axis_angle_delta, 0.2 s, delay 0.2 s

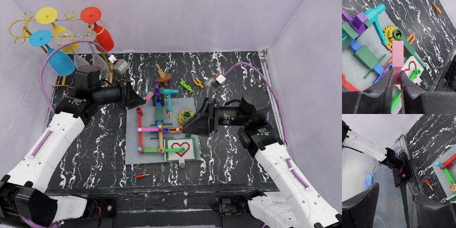R 244 -62 305, 9 99 -10, 59 -14 -80, 40. L 371 88 233, 38 -82 -43, -59 -57 56, 11. Camera 73 -3 839, 37 -2 -93, -2 -100 1

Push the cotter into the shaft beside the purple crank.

right position: 0.2 0.2 0.8; rotation: 0.53 -0.36 -0.76 4.3; gripper: 4.0
left position: -4.8 -2.5 4.0; rotation: -0.91 -0.12 -0.41 10.5; gripper: 0.0
